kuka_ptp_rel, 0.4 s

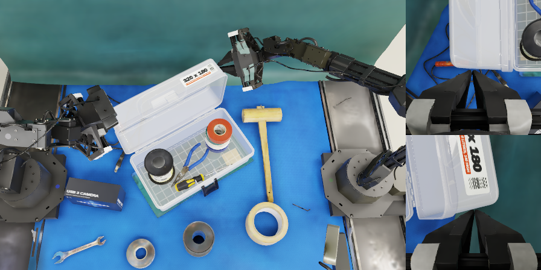R joints -43 -2 21 47 31 -107, 267 -70 226, 19 76 -62, 78 27 57, 0. L joints -1 -35 42 36 61 -37, 100 217 229, 50 -36 -79, -82 -49 -29, 0. Camera -282 2 1018, 40 -2 -91, -2 -100 2

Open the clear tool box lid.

R: PTP_REL {A1 -0.32, A2 4.74, A3 -1.24, A4 8.74, A5 -5.94, A6 -11.46}
L: PTP_REL {A1 6.93, A2 -1.65, A3 4.25, A4 0.27, A5 -5.32, A6 4.94}
